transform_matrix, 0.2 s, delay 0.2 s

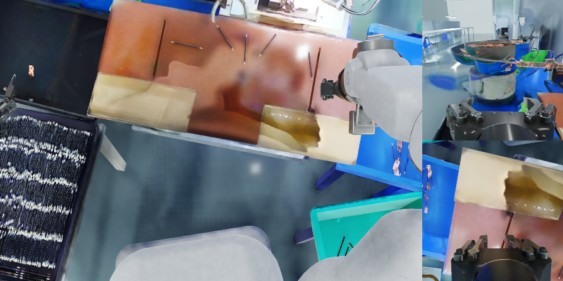R 429 -365 58, 26 -2 -97, 13 99 1, 28. L 541 326 154, 93 -25 -27, -26 -96 -1, 88. Camera 85 -47 1136, 25 -4 -97, -15 -99 0
right matrix: -0.957 0.127 0.260 0.429 0.126 0.992 -0.020 -0.365 -0.261 0.013 -0.965 0.058; gripper: 0.028
left matrix: 0.260 -0.263 0.929 0.541 -0.077 -0.965 -0.252 0.326 0.963 -0.006 -0.271 0.154; gripper: 0.088

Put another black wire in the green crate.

right matrix: -0.948 0.110 0.300 0.481 0.107 0.994 -0.026 -0.356 -0.301 0.007 -0.954 0.051
